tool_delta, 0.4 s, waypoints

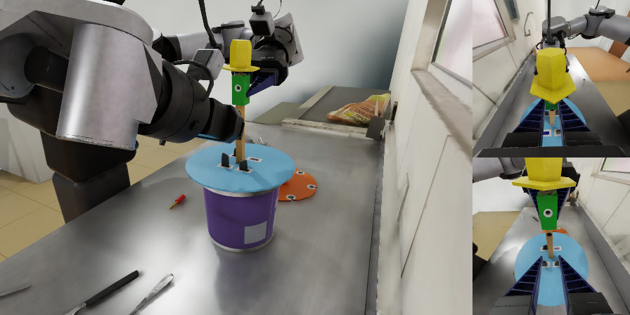R -11 171 490, 38 41 83, 91 0 -41, 35. L 11 104 538, -42 27 -87, -90 1 44, 26. Camera 424, 0 41 91, 100 0 0

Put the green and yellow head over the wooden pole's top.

R500500500500500500501 L494501503500500500474
